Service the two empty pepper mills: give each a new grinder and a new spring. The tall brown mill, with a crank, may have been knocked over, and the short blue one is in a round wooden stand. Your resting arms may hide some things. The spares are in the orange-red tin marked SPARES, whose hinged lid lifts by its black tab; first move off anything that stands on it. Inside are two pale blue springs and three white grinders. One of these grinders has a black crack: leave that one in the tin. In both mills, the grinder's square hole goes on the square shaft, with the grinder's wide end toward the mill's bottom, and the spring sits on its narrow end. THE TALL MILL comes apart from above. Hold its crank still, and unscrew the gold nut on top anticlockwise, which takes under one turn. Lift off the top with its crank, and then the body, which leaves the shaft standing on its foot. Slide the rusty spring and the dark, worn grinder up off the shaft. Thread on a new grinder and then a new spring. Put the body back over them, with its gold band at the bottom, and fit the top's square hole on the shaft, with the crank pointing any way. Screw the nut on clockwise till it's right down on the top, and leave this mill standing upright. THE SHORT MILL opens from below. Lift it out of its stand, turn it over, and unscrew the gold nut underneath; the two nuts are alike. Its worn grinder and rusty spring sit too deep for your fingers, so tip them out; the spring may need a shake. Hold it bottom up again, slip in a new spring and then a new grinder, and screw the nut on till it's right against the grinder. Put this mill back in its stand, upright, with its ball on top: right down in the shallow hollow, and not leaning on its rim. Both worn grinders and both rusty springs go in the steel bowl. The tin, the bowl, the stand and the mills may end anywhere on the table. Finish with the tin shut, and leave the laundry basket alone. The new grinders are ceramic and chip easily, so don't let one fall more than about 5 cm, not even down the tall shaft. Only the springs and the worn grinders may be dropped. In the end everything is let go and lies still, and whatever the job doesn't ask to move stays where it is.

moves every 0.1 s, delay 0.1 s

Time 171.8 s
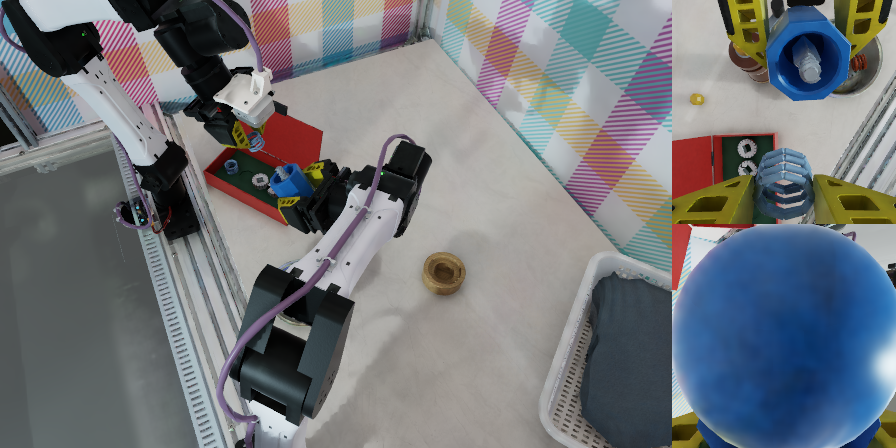C556 R483660372420533550449505414050 L471646382544587479445508417027

L516484481486492487500
L514482486488493488500
L513484489489494489500
L513487491490495489500
L513490490491495490500
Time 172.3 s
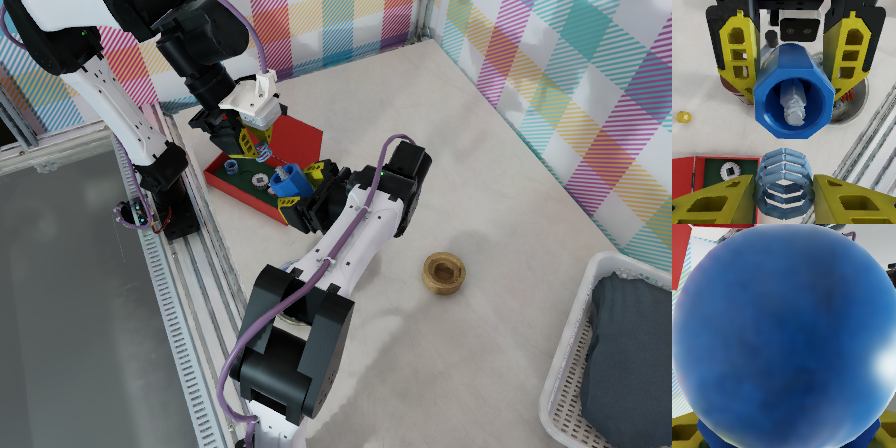C556 R483660372420533550449505414050 L473646378549584475450503413027

L513489490491496490500
L513488489491496489500
L511486490492497490500
L509484492493497490500
L509482493493498490500
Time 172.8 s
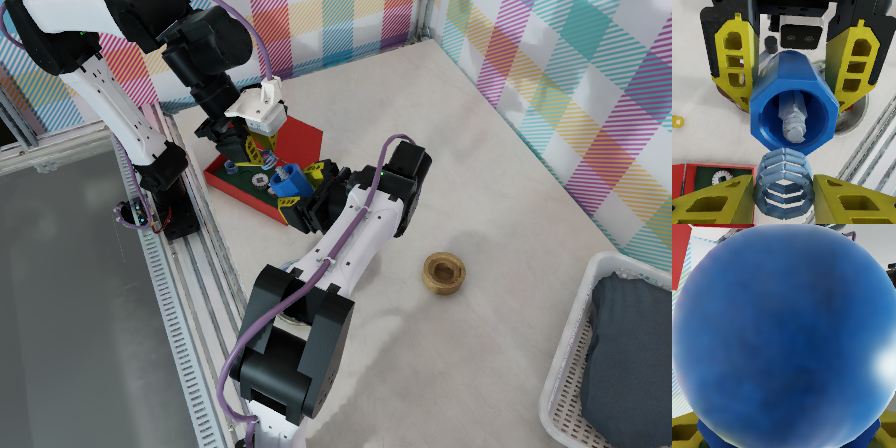C556 R483660372420533550449505414050 L475648377551582474453501412027

L508483494494498491500
L507484494494498491500
L506484495494498492500
L506486495495498492500
L505490497497499494500
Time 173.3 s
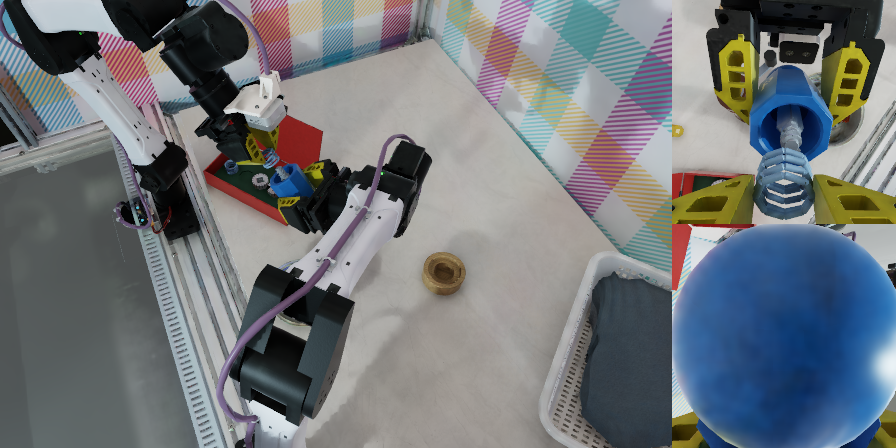C556 R483660372420533550449505414050 L476645376555578471454500411027

L504495498499499497500
L503499500
hold
hold
hold
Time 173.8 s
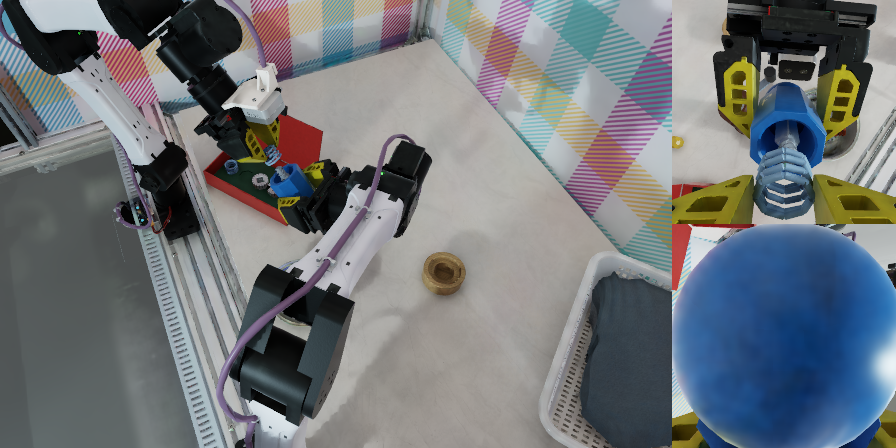C556 R483660372420533550449505414050 L477644375558576470454499411027

hold
L501504498502500503500
L502506497503500506500
L503508496505500509500
L501506498504500508500
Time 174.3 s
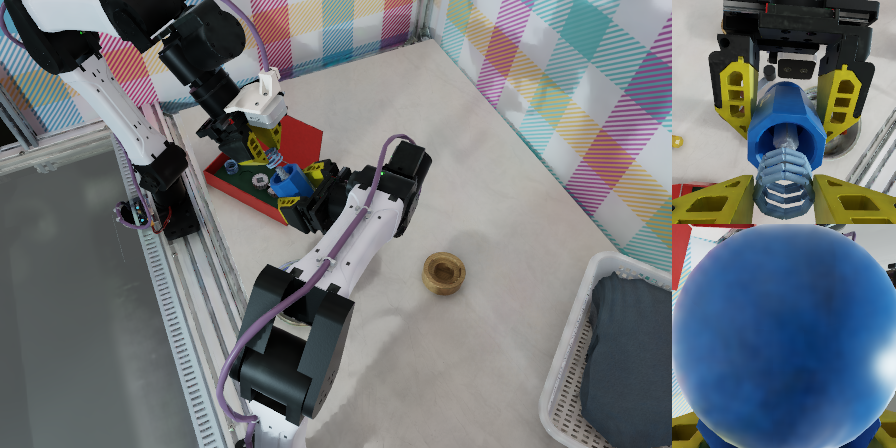C556 R483660372420533550449505414050 L479646374555578472454500411027

L498502501503500505500
L495500503502500504500
L495499503501500503500
L495499503
L496500503
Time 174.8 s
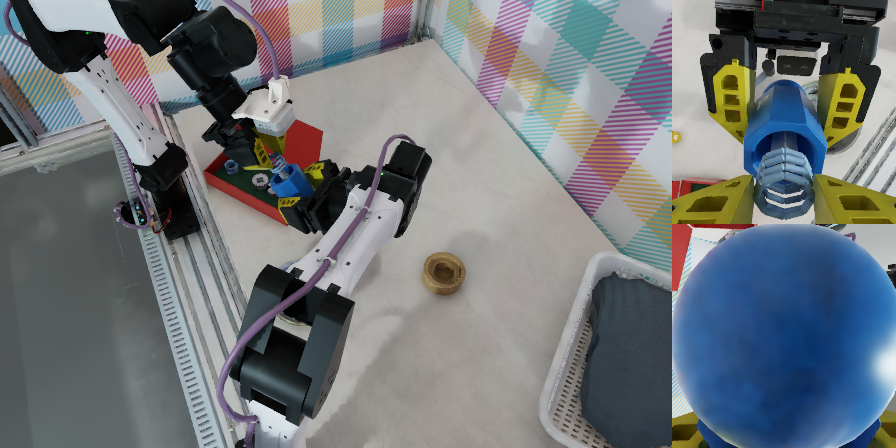C556 R483660372420533550449505414050 L479646374553580473454500411027

L497500502
L498500501
hold
hold
hold
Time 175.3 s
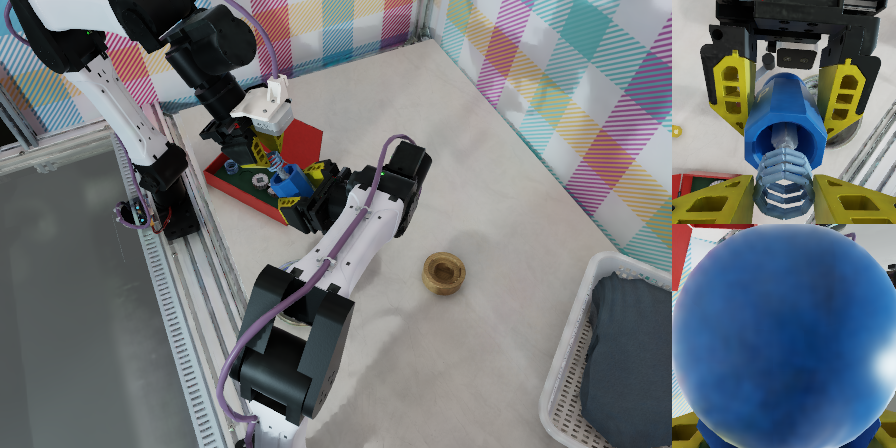C556 R483660372420533550449505414050 L478646374551582474454500411027

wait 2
L502502499501500501500
L503504498
L504507498501500502500
L504508499502500503500
L504509498502500503500
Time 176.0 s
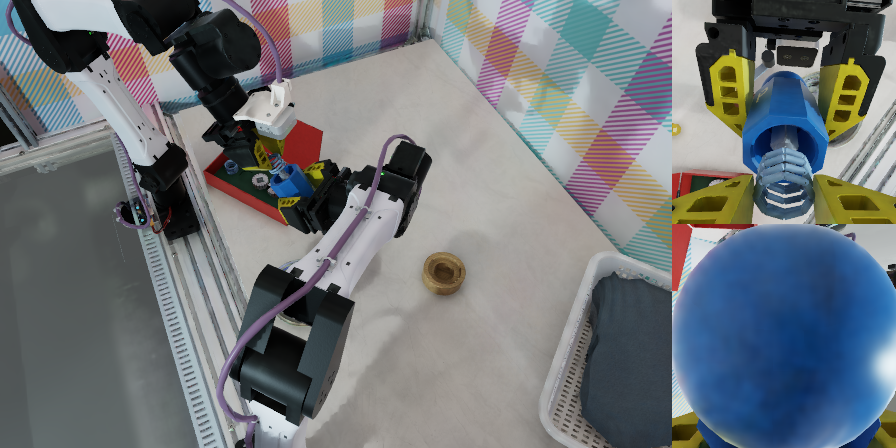C556 R483660372420533550449505414050 L479647374550583475454500411027

L504509498502500503500
L504508498502500503500
L504508499501500503500
L503506499
L501503499
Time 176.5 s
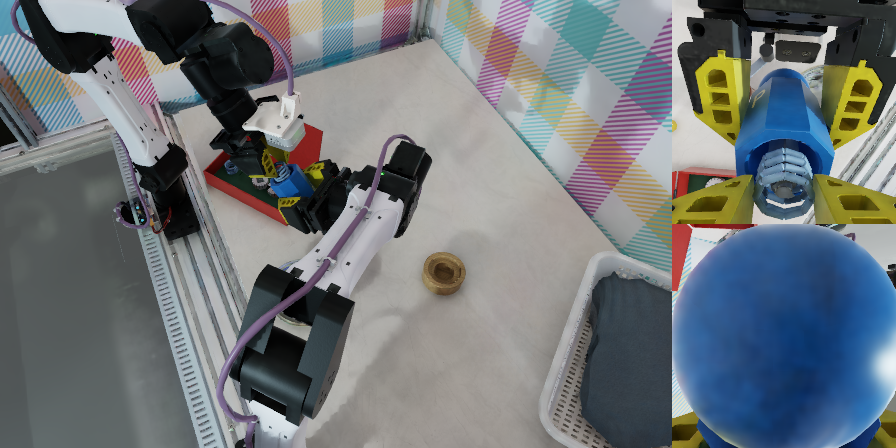C556 R483660372420533550449505414050 L480651373546586477454500411027

hold
hold
L500501500500500500521
L500500500500500500521
L500500500500500500513
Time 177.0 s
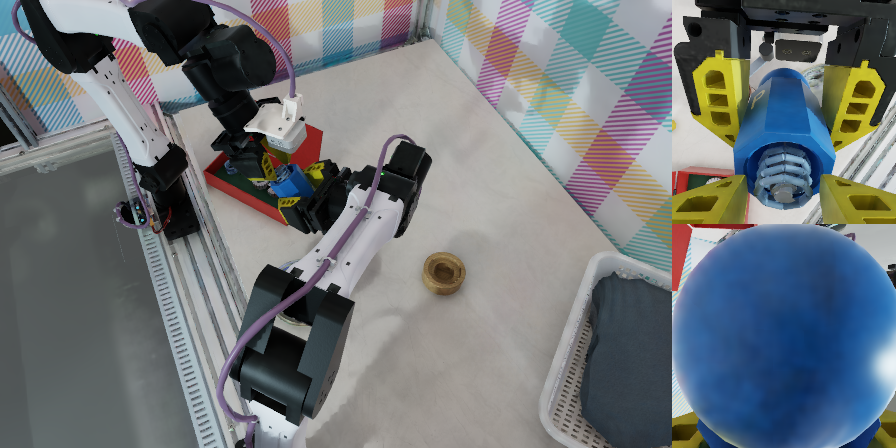C556 R483660372420533550449505414050 L480651373546586477454500411040

hold
L492489504
L484477508501501501500
L474466518504505500500
L465463526508508500500
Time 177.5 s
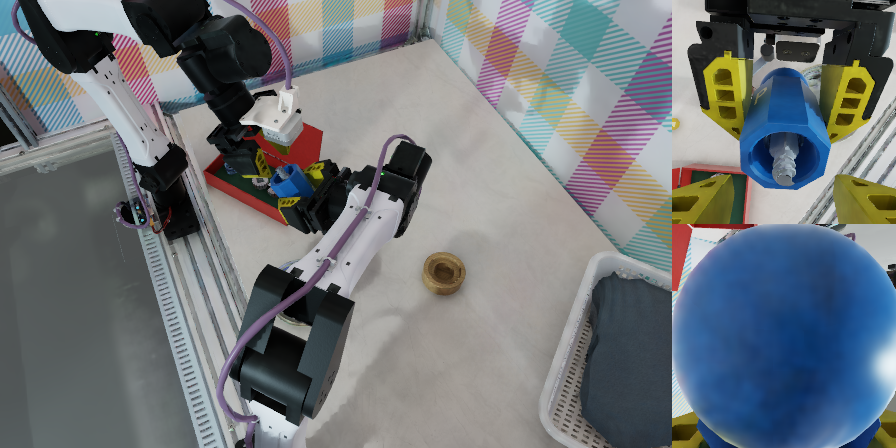C556 R483660372420533550449505414050 L478644374547585476454501411047

L466479538511507500500
L470493548512504498500
L475502550512501497500
L484516543512501501500
L492529537512501507500
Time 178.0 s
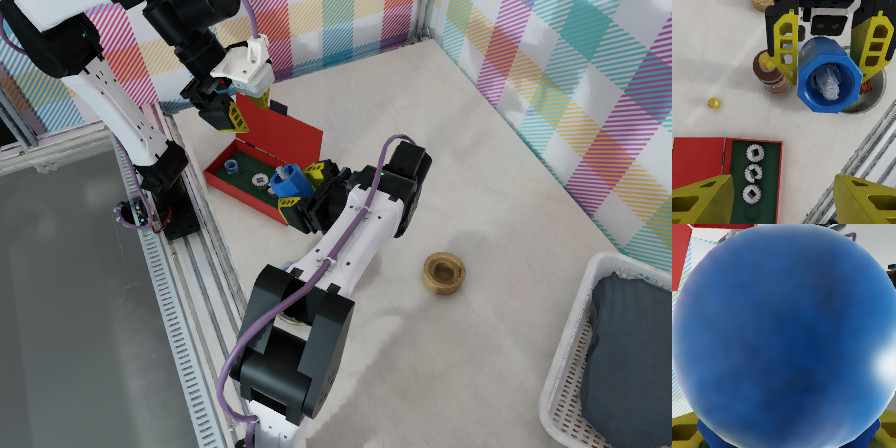C556 R483660372420533550449505414050 L470637389551584484454511412047

L499537532512500512500
L501541526511501516500
L503543520509503518500
L502539515507503517500
L502541513505504519500
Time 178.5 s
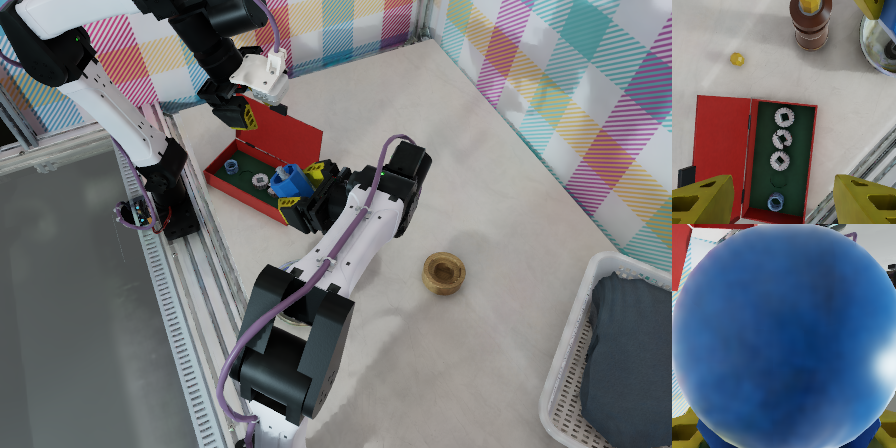C556 R483660372420533550449505414050 L472649400538592496457514411047

L503542511504504520500
L501536509503504517500
L501539507502505518500
L502540506501505518500
L502536505500504516500
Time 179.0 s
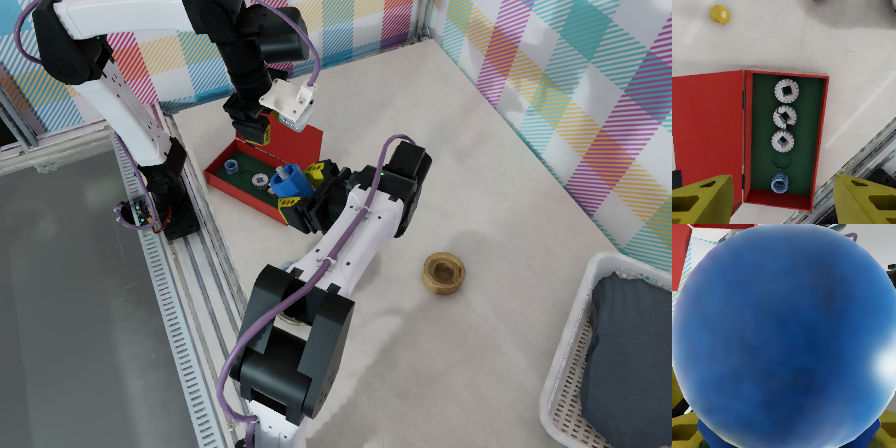C556 R483660372420533550449505414050 L475664404515599501453508412047

L504540504500505513500
L505541503499505509500
L506545503499506507500
L505548502499505505500
L503546500498504503500
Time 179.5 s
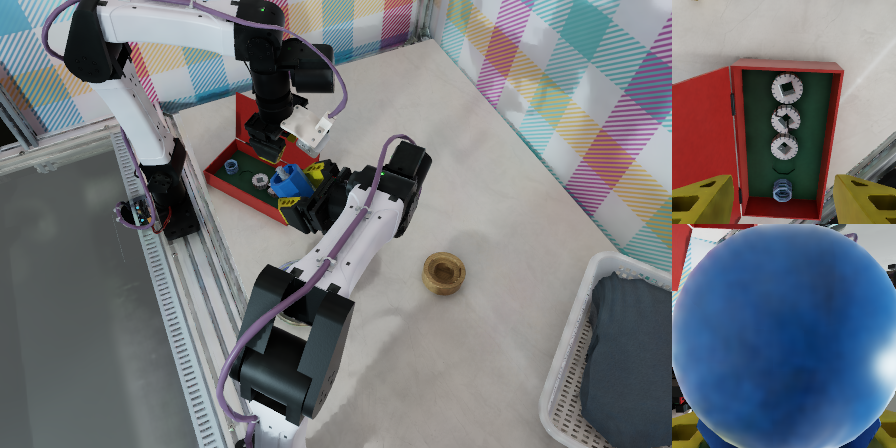C556 R483660372420533550449505414050 L478678406503600502450503413047

L501534499498503501500
L501528499498502500500
L501526499
L498527499498502502500
L497525499498502503500
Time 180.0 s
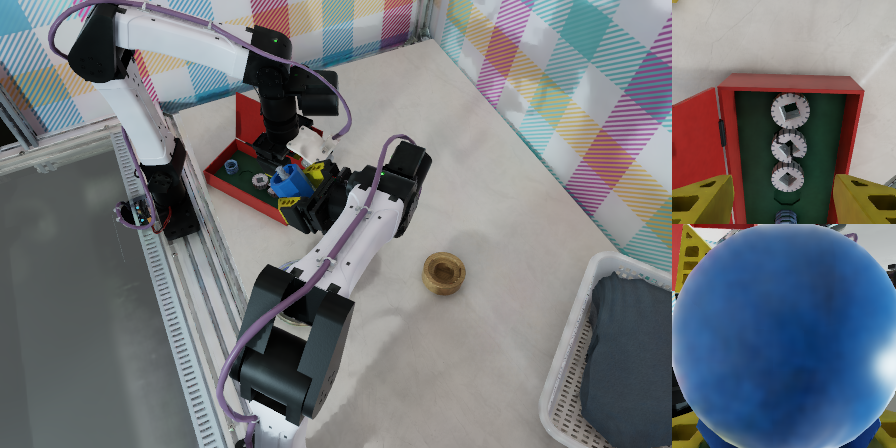C556 R483660372420533550449505414050 L479690406503600502449504414047

L496520498498502503500
L495518498498502503500
L494517498498502503500
L493518499498502503500
L492518499498502504500
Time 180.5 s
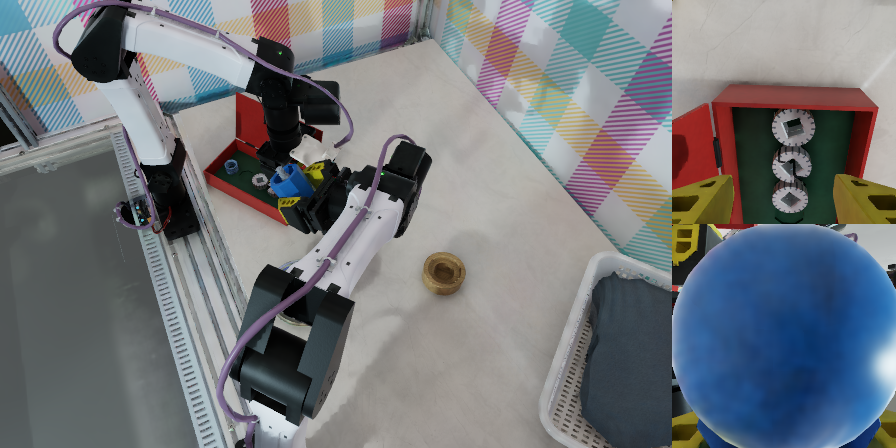C556 R483660372420533550449505414050 L480694406504600502449504414047

L492518499498502504500
L492515498498502504500
L492512498498502504500
L491510498498502504500
L491509498498502504500
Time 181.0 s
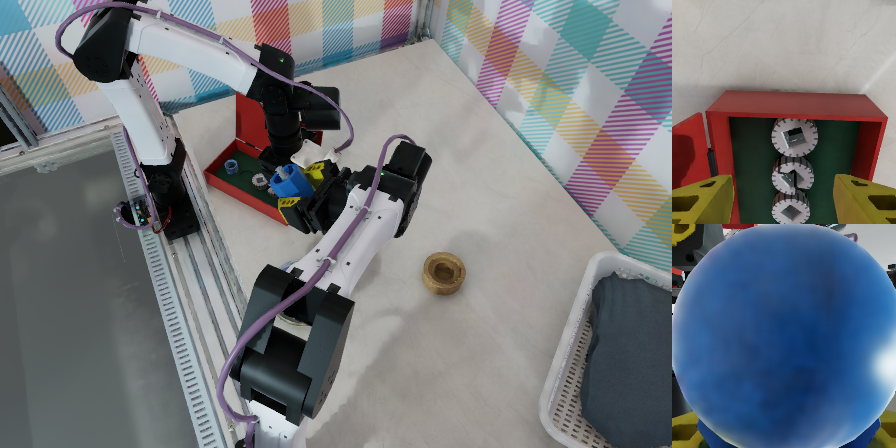C556 R483660372420533550449505414050 L481697406505600502449504414047

L490509498498502504500
L490509498498502505500
L491507499499502504500
L495504499499501503500
L496502500
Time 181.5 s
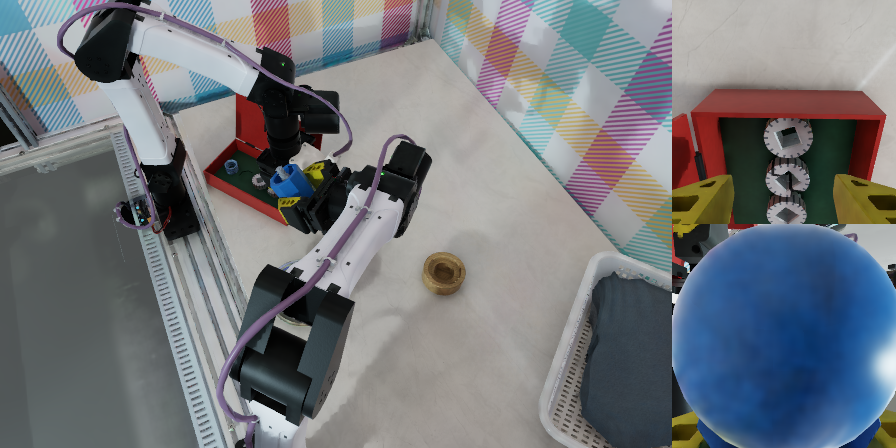C556 R483660372420533550449505414050 L479699406502600501448502415047

L497501500
L497500500
L497500500
L498500500
L498500500
L498500500
L498500500
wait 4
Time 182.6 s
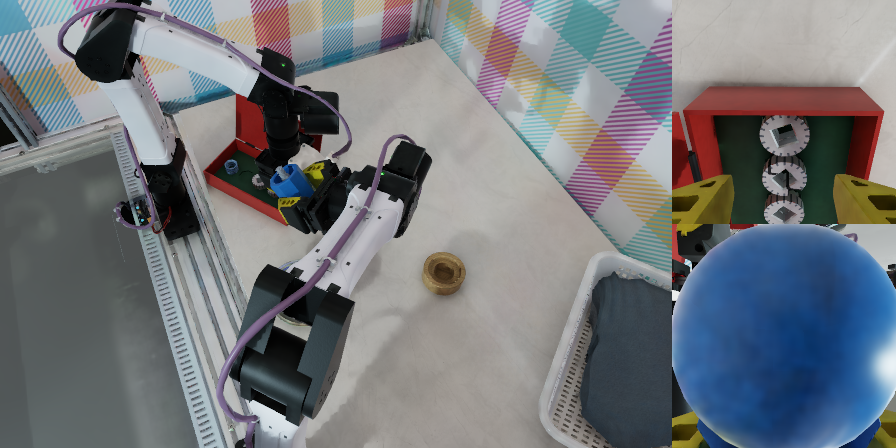C556 R483660372420533550449505414050 L478699406501600500448501415047

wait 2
L500510500
L500518500
L501518500
L507516500500500496500
L512513500500500494500
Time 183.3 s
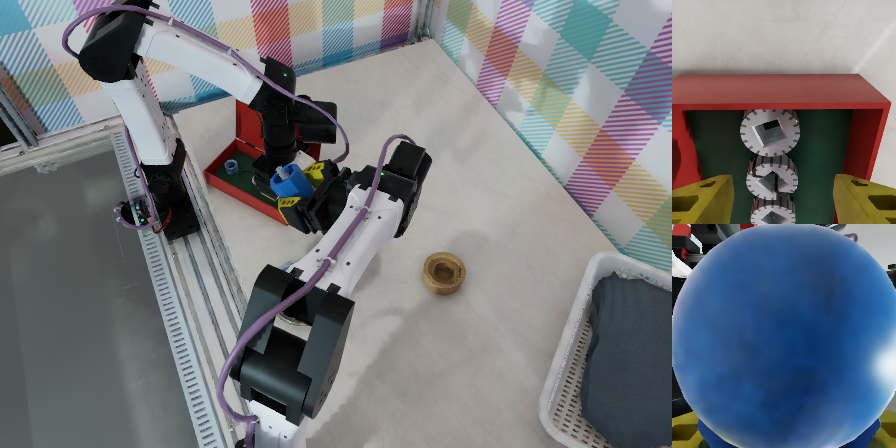C556 R483660372420533550449505414050 L475704406496600501448498415047

L513509500500500494500
L512509500500500495500
L512509500500500495500
L510510500500500495500
L510510500500500495500
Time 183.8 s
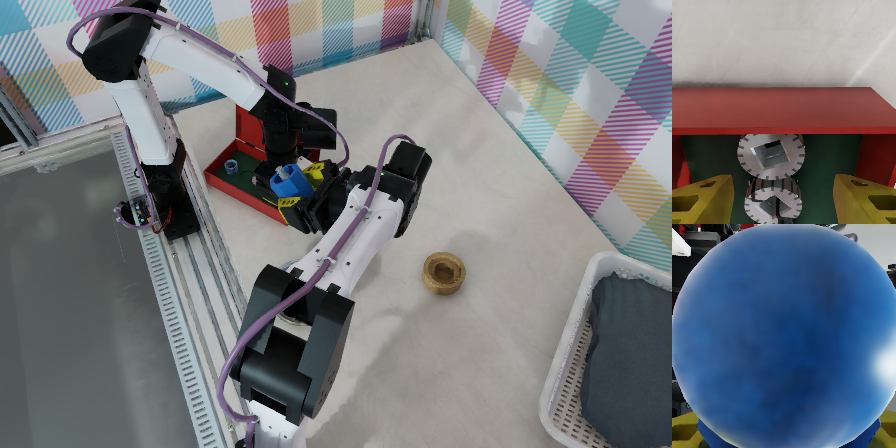C556 R483660372420533550449505414050 L476709406497600501448499415047

L511509500500500495500
L511509500500500495500
L511507500500500496500
L510504500500500496500
L508503499500500496500
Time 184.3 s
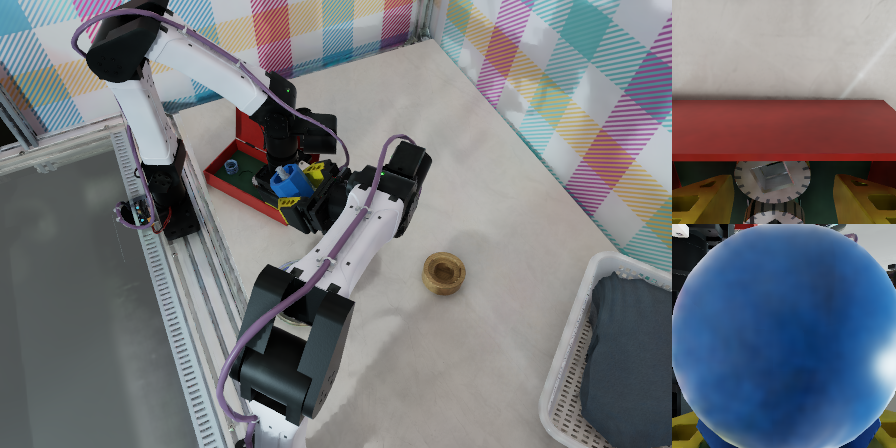C556 R483660372420533550449505414050 L476711406498600501448500415047

L507503499500500497500
L507503499500500497500
L506502499
L505502499
L503501499
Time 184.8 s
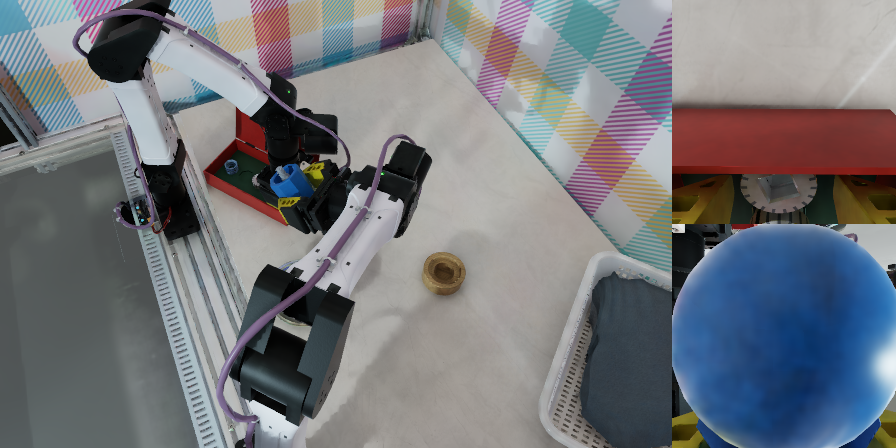C556 R483660372420533550449505414050 L478712406500600501448501415047

L502500499
hold
hold
hold
L501499500500500500480
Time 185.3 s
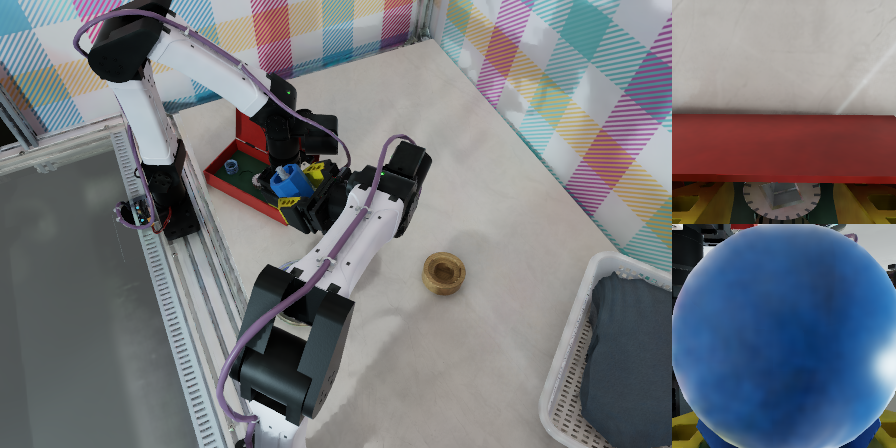C556 R483660372420533550449505414050 L478712406501600501448501415047

L501499500500500500480
L501499500500500500490
L500499499499500500495
L500499499499500500495
L500499499499500500495
L500484499499500500505
L499469499
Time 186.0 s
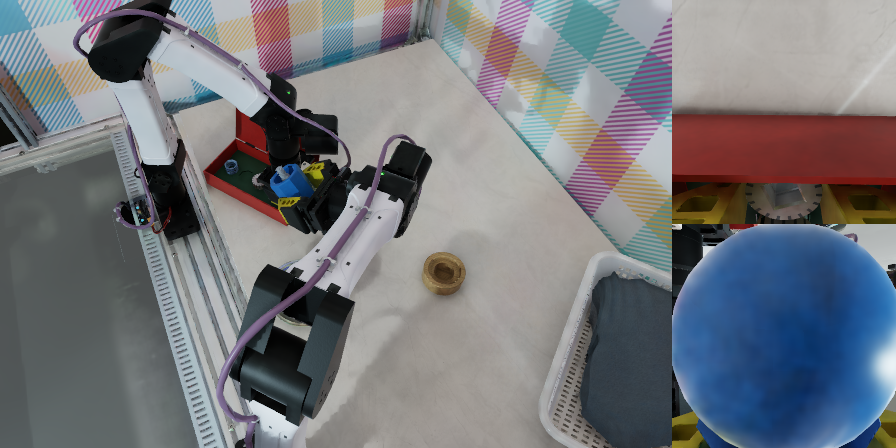C556 R483660372420533550449505414050 L478712406501600501448501415033

L494452499499499499500
L489440500500497497500
L476431499500495494500
L466429499500492494500
L459429496500490494500
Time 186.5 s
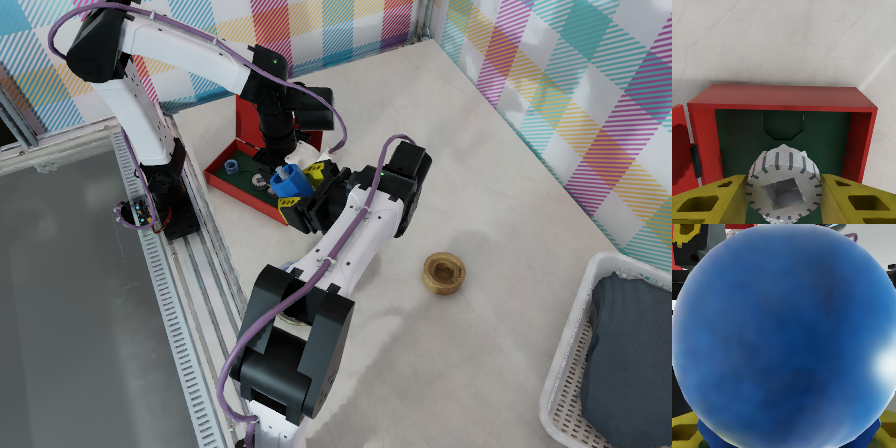C556 R483660372420533550449505414050 L476692406508600500451503413033

L458429493499490494500
L458432490498491492500
L459434489497491490500
L463443488495493485500
L469450488494494481500
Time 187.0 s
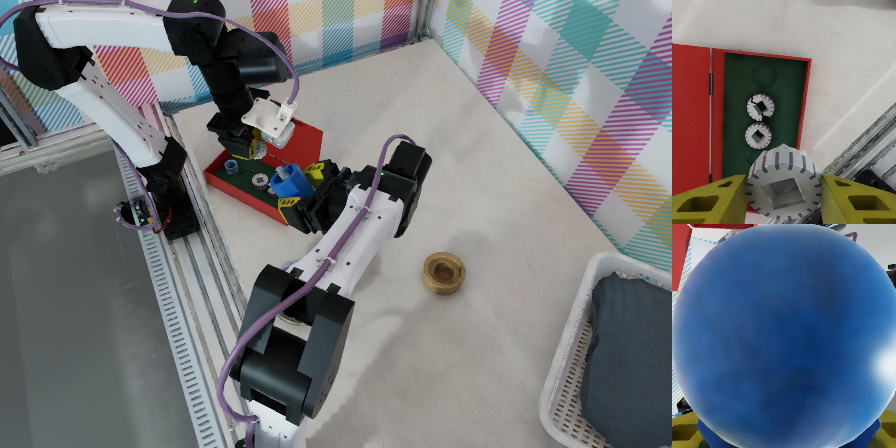C556 R483660372420533550449505414050 L464666400523597496458507410033

L474454483491495480500
L481451478488497479500
L496450468485494485500
L508452461483491491500
L522464464482485494500
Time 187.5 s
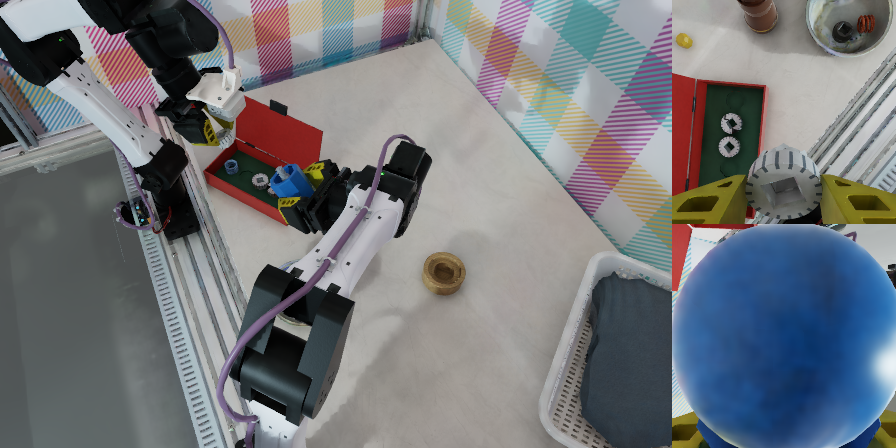C556 R483660372420533550449505414050 L456648388542588479455500411033

L533479470484481496500
L533487480486481495500
L536484485486483490500
L536483487487485488500
L533483489488486487500
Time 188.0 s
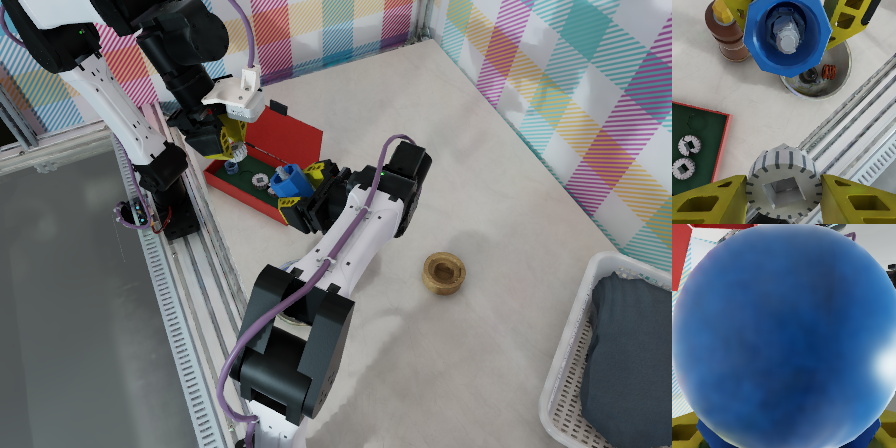C556 R483660372420533550449505414050 L465646379543586474471486405033

L531487490490488489500
L528489492491489490500
L523489496494492491500
L521491497495493491500
L519493498496494491500
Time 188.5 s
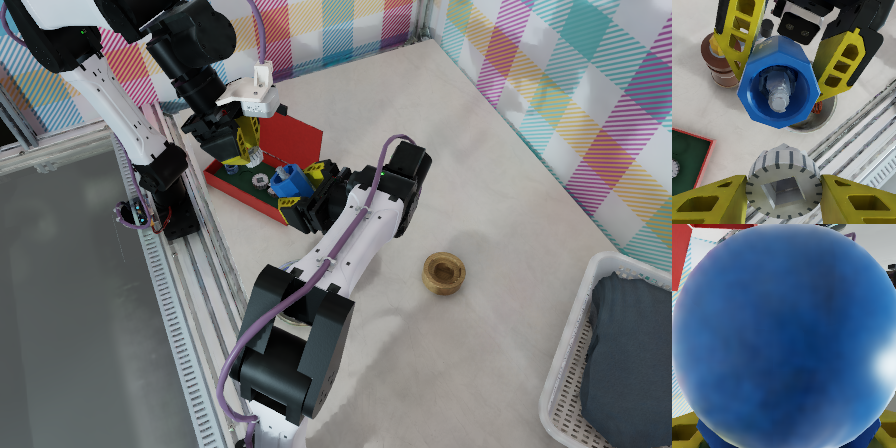C556 R483660372420533550449505414050 L470645375548583471478480405033

L519495499497494492500
L520495499497494492500
L520495499497494492500
L518494500497495492500
L516492501498495492500
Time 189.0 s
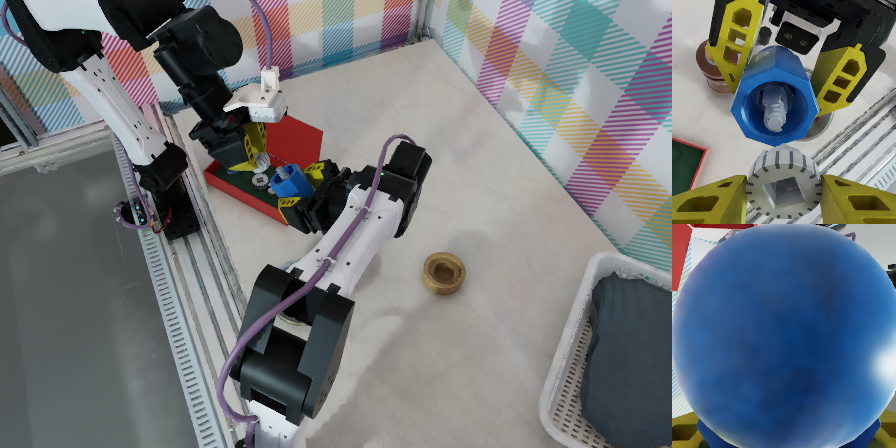C556 R483660372420533550449505414050 L473647374549582471479478405033

L515490502498495492500
L514491502498496492500
L513491502498496493500
L512491503498496493500
L510491503498496494500
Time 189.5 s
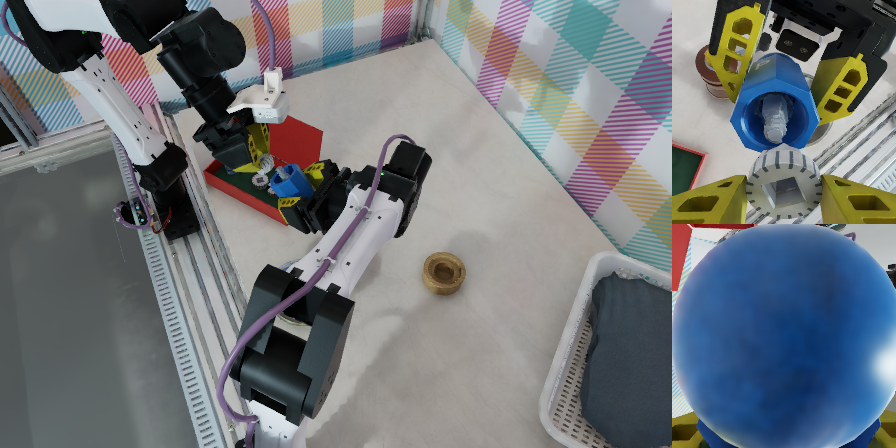C556 R483660372420533550449505414050 L474647374551581470480478405033

L507493502499497495500
L504495502500498496500
L501497502
L499498502
L498498501
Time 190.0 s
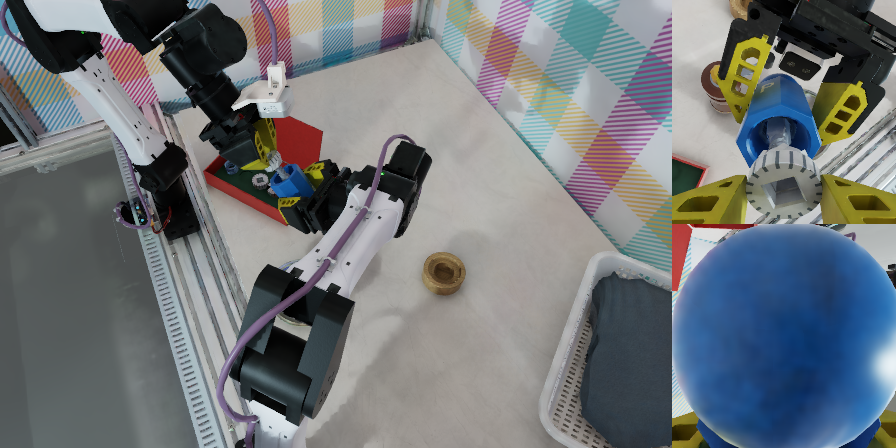C556 R483660372420533550449505414050 L477646374555578471482478404033

L498498501
L498499500
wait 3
L500502500500500501500
L502504500501500502500
L501504500
L501504499
L501504499
L501504499
L501504499
L501504499
L501504499
L501504499
L501503500
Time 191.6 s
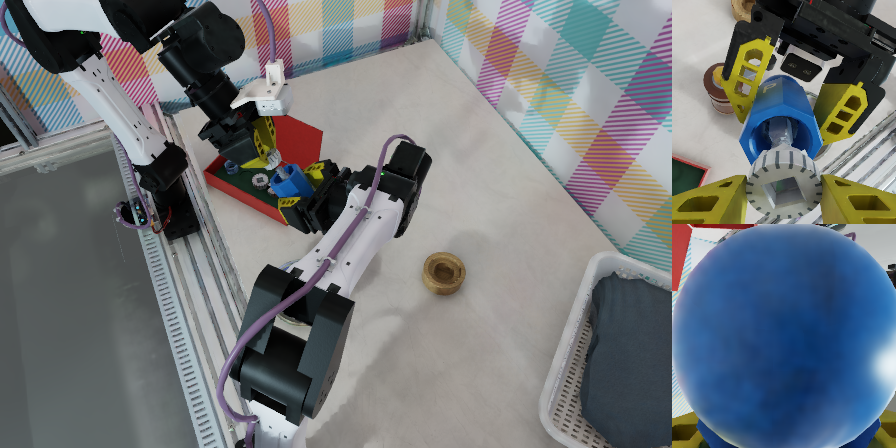C556 R483660372420533550449505414050 L477646374555578471482478404033

hold
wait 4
L500501502
hold
hold
hold
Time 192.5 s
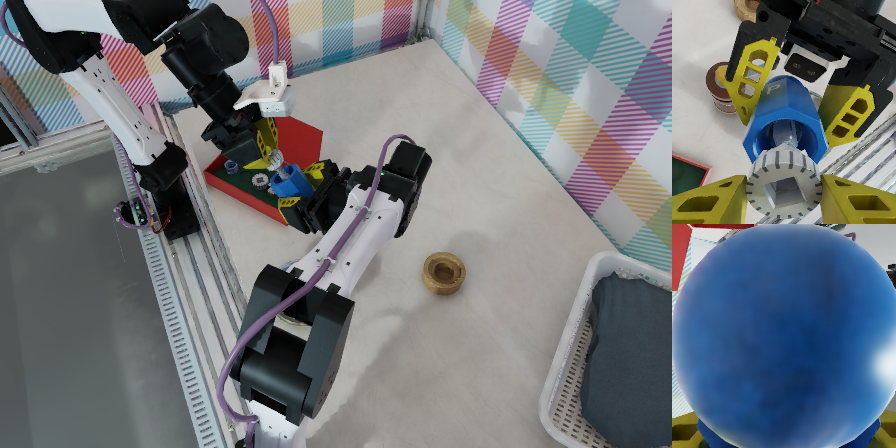C556 R483660372420533550449505414050 L477646375555579472483478404033

hold
L498501500
L498501499
L498501499
L498501499
L498501499
L498501499
L498501499
L498501500
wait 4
L499498499
L499498498
L499498498
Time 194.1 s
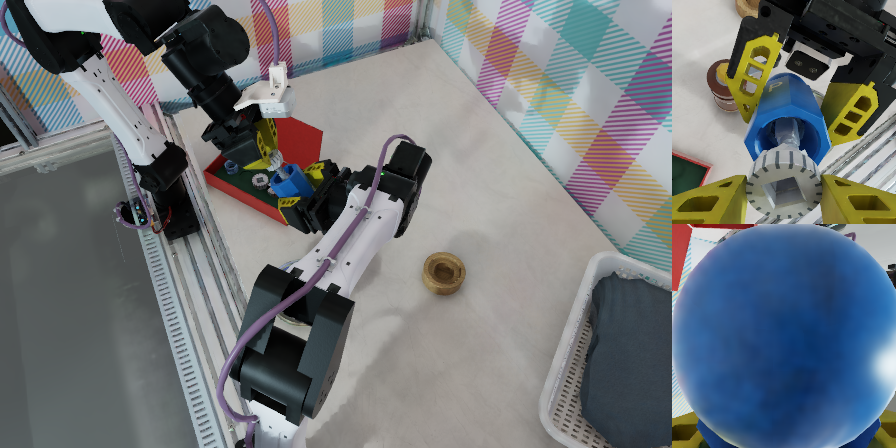C556 R483660372420533550449505414050 L477647375554579472483478404033

L500498499
L500498500
L501498500
L501498500
L501498500
L500498500
L501498500
L501498500
L500498500
L501498500
L501498500
L500498500
L501497500
L502496500
L501496500
L501498500
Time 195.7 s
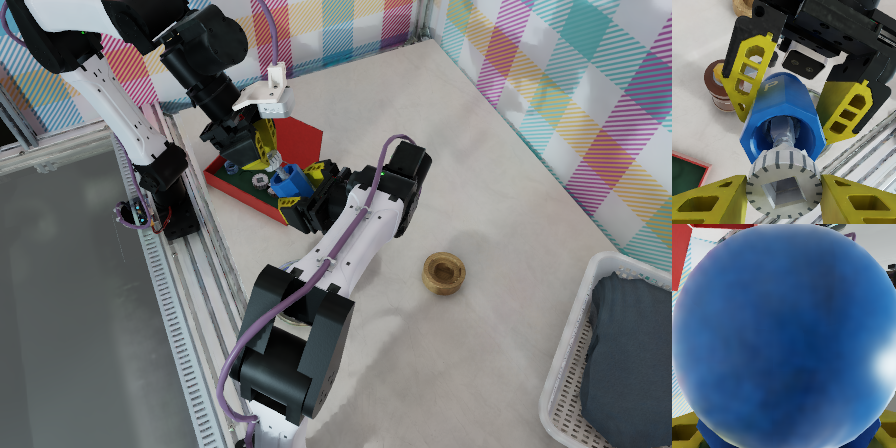C556 R483660372420533550449505414050 L477646374555579472482478404033

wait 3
L502503500
L504506499501500502500
L505508498501500503500
L506510497501501504500
L505508498501500503500
L503505499
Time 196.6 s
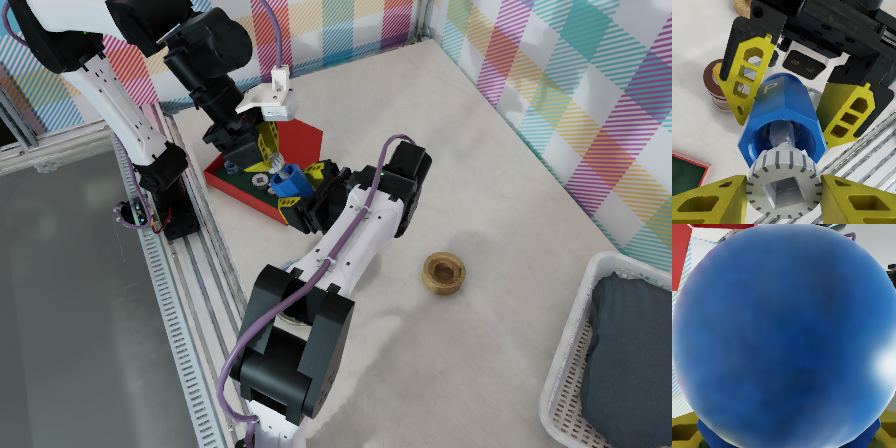C556 R483660372420533550449505414050 L478647374553580473483479404033

L502503499
L502502500
L502503500
L502502500
L502502500
L502502500
L501501500
hold
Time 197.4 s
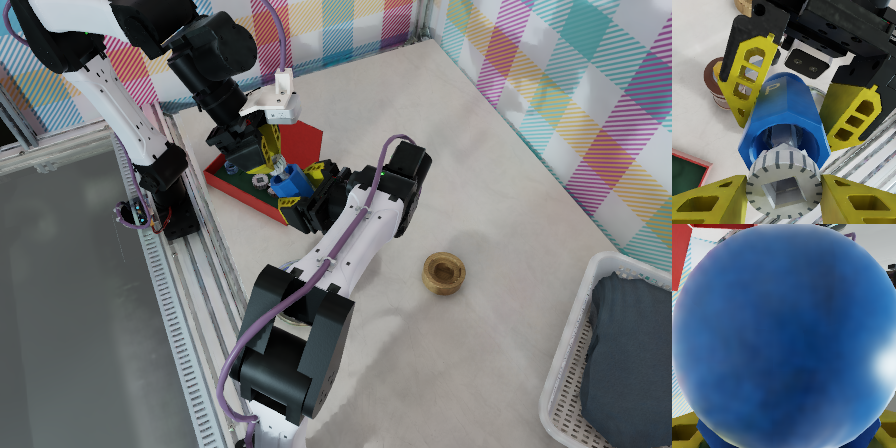C556 R483660372420533550449505414050 L478648374552581473483479404033

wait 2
L502503498
L503505497
L505508496
L506510496
L505510496
L506509496
L506509496
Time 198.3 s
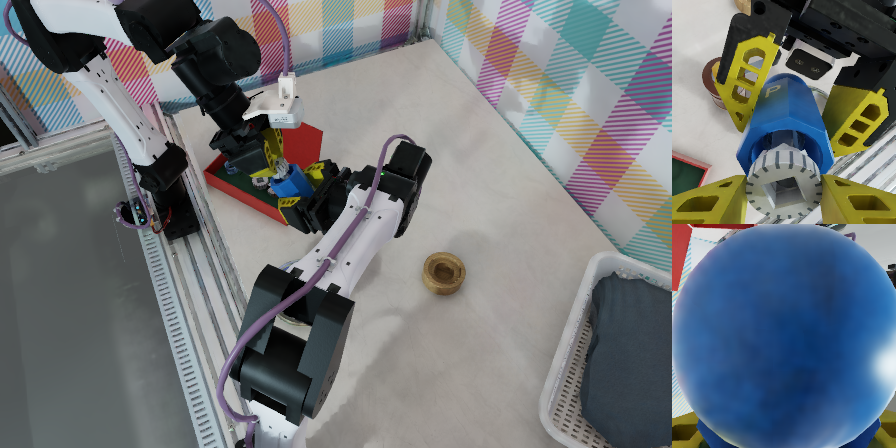C556 R483660372420533550449505414050 L479650373552581473483479404033

L506509496
L504507497
L503505497
L503504498
L503504498
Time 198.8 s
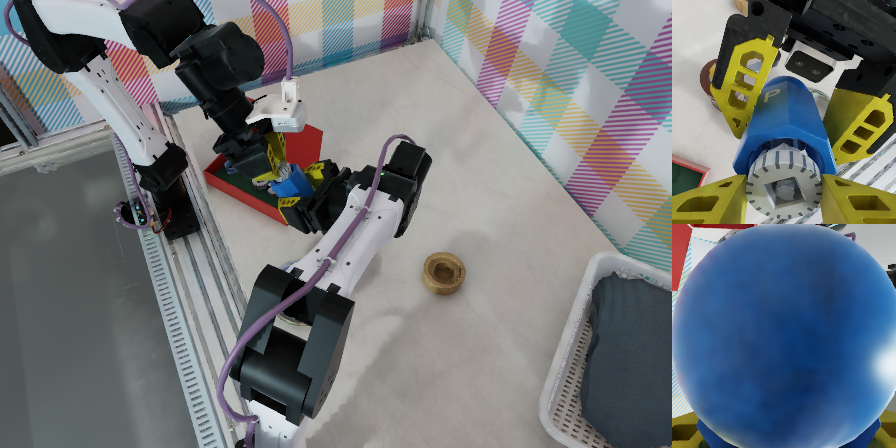C556 R483660372420533550449505414050 L480651373552581473483479404033

L502504498
L501504498
L501502499
hold
hold
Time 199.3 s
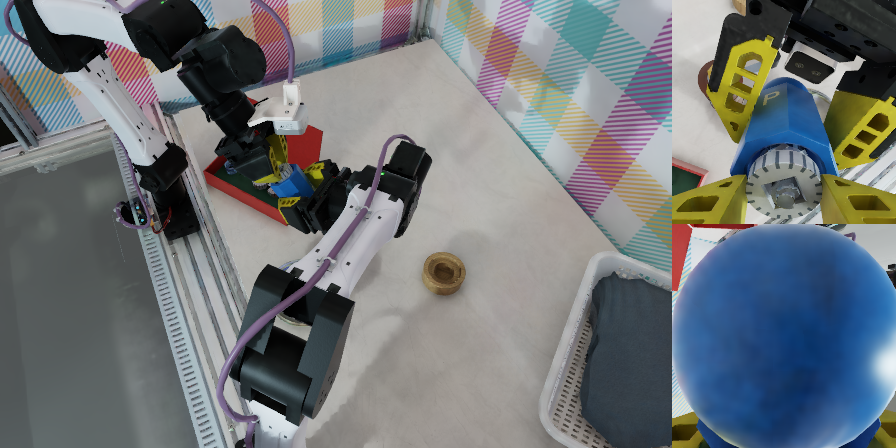C556 R483660372420533550449505414050 L481652373552581473483479404033

hold
hold
L500500500500501500515
L500500500500501500515
L500500500500500500510
hold
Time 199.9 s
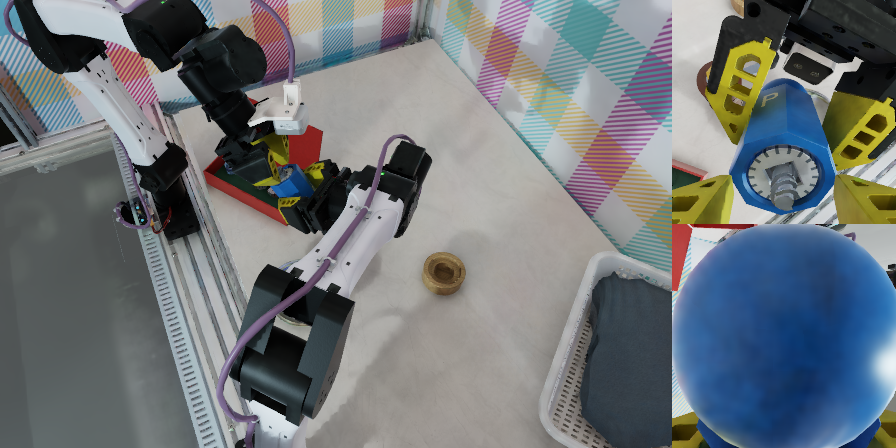C556 R483660372420533550449505414050 L481652372552581473483479404047

L493488505
L487475509501500501500
L496463521506497507500
L508456531510493512500
L516474539511490514500
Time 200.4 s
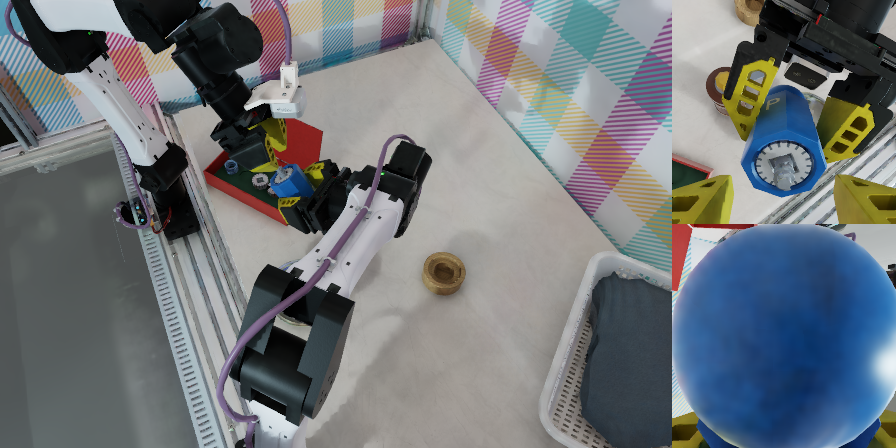C556 R483660372420533550449505414050 L484639376554581476487480403047

L512498541510491515500
L506508542509491514500
L499503527506495509500
L504505522504496507500
L507512524504496508500
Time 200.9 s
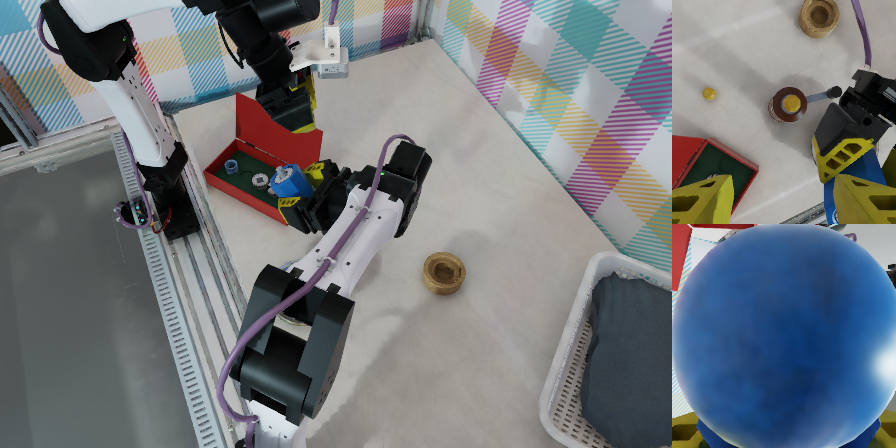C556 R483660372420533550449505414050 L493640389546588490501488401047

L515516531504493509500
L511513523504495508500
L510516518503497509500
L509519518503497510500
L512524523503496512500
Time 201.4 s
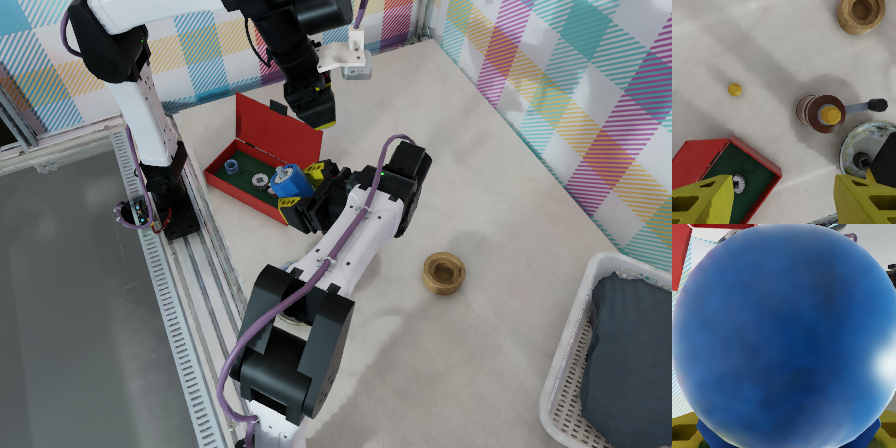C556 R483660372420533550449505414050 L500647399537593497511492401047

L508520518502497510500
L506522514502498511500
L505524513501499512500
L508531516501498514500
L505526513501499512500
